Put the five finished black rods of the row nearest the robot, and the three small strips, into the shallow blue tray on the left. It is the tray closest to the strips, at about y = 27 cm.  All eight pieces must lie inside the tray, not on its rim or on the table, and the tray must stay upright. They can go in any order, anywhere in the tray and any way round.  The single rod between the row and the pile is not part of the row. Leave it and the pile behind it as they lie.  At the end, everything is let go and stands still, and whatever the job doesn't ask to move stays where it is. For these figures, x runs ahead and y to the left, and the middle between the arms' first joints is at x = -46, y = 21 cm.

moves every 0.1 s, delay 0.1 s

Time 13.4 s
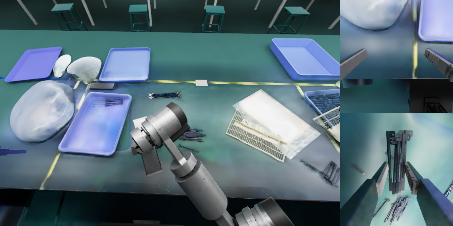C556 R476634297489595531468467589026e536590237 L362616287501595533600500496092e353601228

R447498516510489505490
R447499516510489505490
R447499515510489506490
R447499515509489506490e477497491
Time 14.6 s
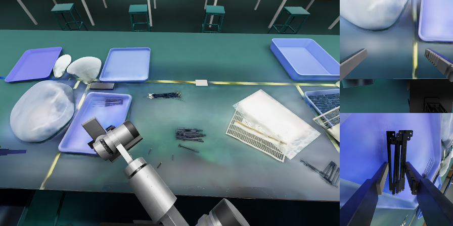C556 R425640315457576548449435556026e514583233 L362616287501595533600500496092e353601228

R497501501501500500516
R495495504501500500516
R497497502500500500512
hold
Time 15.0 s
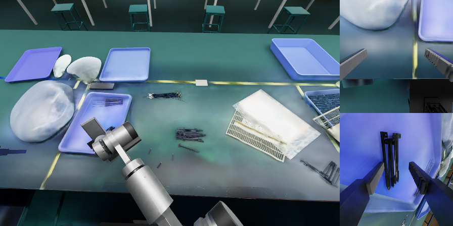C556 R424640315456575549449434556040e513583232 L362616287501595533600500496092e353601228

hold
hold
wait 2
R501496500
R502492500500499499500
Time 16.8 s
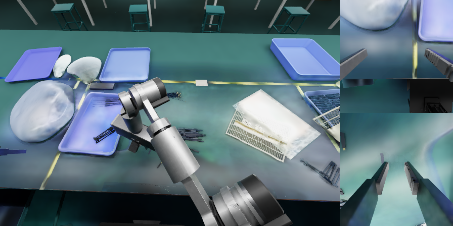C556 R474639299496600503408495539026e522573245 L362616287501595533600500496092e353601228

R510515497497497497500e495503495
R502508499
R500503500
hold
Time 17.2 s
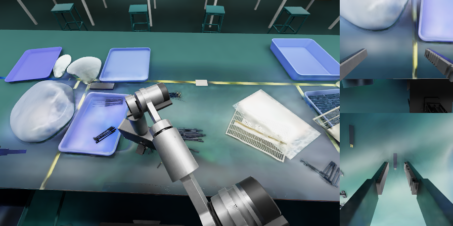C556 R478644297500600499407501536025e521573244 L362616287501595533600500496092e353601228

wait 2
R501501499
R502502497
R502503497
R501503497
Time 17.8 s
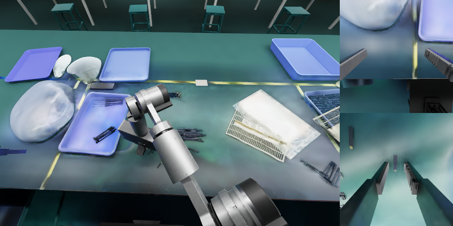C556 R478645297500600499407500535025e521574244 L362616287501595533600500496092e353601228

R501502499
R501502500e498505495
R500503500e497505494
R500504500
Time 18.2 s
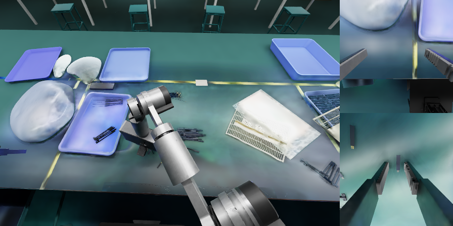C556 R478646296500600500407500536025e521575243 L362616287501595533600500496092e353601228

R500503499
R500500500
R500500500
R501500499
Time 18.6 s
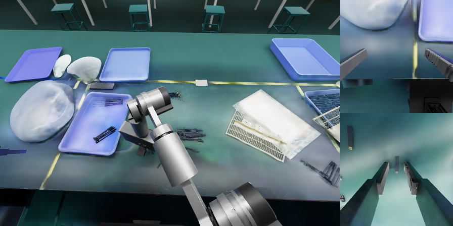C556 R478646296500600500407500536025e521576242 L362616287501595533600500496092e353601228

hold
R500500500500500500475
R500500500500500500475
R500500500500500500485
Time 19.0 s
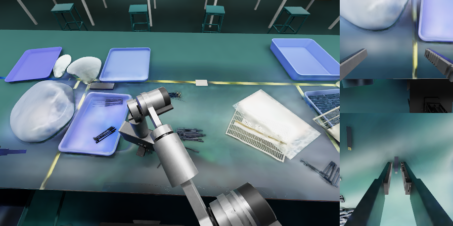C556 R478646296500600500407500536004e521576242 L362616287501595533600500496092e353601228

hold
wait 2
R500497500
R500493500
R500489500
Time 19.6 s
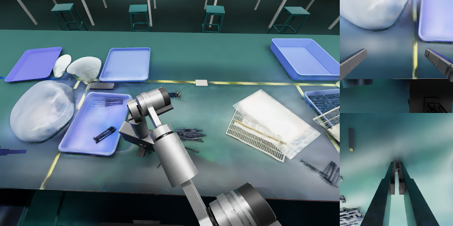C556 R478646296500600499406500535005e521576242 L362616287501595533600500496092e353601228

R500486500
R500491500
R499498501
hold
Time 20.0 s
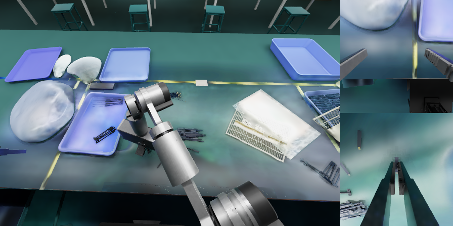C556 R478642296501600500406501535005e521575243 L362616287501595533600500496092e353601228

hold
hold
hold
R495499500501503501496
R491497501502507502496
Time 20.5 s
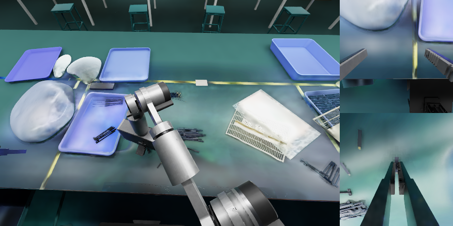C556 R478641296500600500407500536005e520575243 L362616287501595533600500496092e353601228

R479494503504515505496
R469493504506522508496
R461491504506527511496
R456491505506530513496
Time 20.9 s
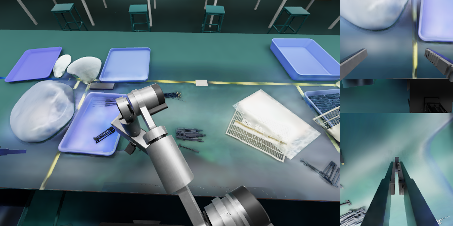C556 R468639298492599508421489560004e517577240 L362616287501595533600500496092e353601228

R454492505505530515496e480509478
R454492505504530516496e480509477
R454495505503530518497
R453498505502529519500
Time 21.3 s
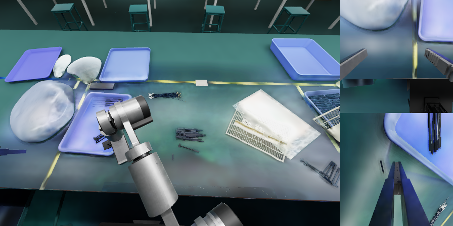C556 R445635302475593526469467589000e509580231 L362616287501595533600500496092e353601228

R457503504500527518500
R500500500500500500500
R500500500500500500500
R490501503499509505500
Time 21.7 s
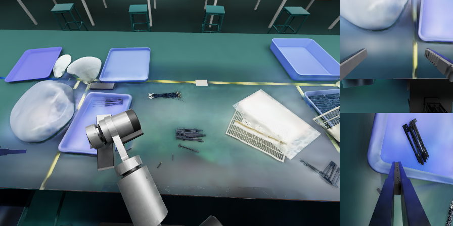C556 R438635303469590531488464593000e506581227 L362616287501595533600500496092e353601228

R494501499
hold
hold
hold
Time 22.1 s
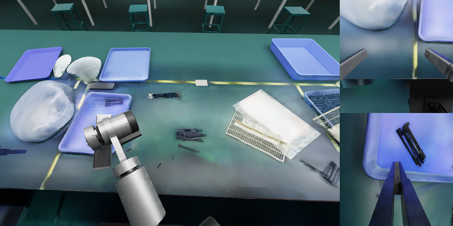C556 R435636303468589532494465593000e506581226 L362616287501595533600500496092e353601228

hold
R502495499500500500525 L506500501500502500500
R503491499500500500525 L512500502499503501500
R515483495499500499517 L527500505498508502500
R527477491497500497500 L540500507497512503500
R541482487495500495500 L551500509496515503494
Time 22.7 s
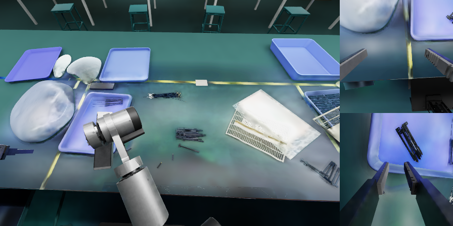C556 R440629301469590531493466594024e507582226 L370616288502595530599502488092e356600231

R551488484495500494500 L558499510496517503494
R557494482494501494500 L560499510496517503485
R559499481493501493500 L560499510496517503487
R560501481493500493500e527513506 L560503511496518502478
